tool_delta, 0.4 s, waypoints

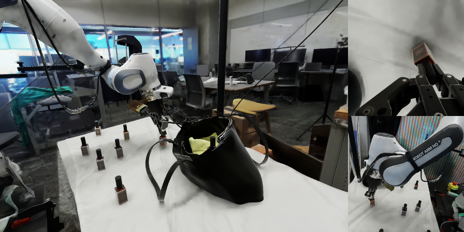R -67 323 731, 17 98 12, -55 0 84, 17. Camera 389, -1 32 95, 100 5 0

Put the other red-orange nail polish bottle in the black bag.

R500497488500499500483
